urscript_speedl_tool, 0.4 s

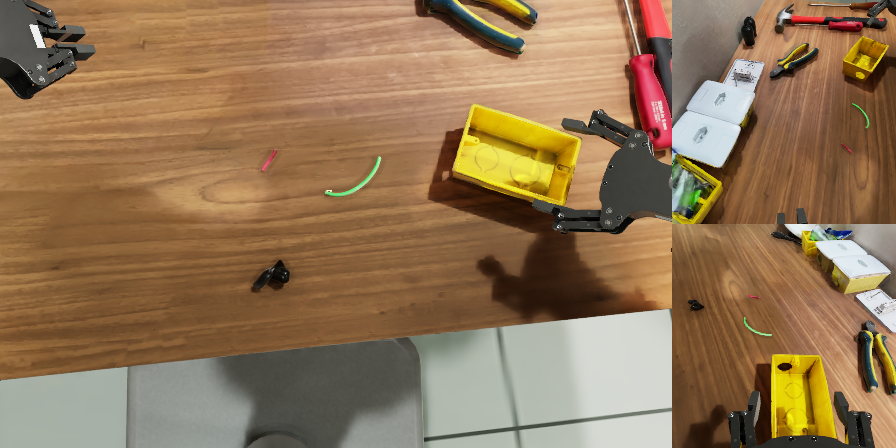R 255 748 183, -78 52 35, 35 -10 93, 70. L -173 702 272, 62 74 27, 38 2 -92, 11. Camera 845, 6 98 17, 100 -7 0

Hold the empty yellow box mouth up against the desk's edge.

speedl(in_tool([-0.023, -0.023, 0.030, 0.07, -0.04, -0.10]), a=5) # right
rq_move(0) # right
speedl(in_tool([0.012, 0.022, 0.030, -0.14, -0.13, 0.16]), a=5) # left
rq_move(218) # left
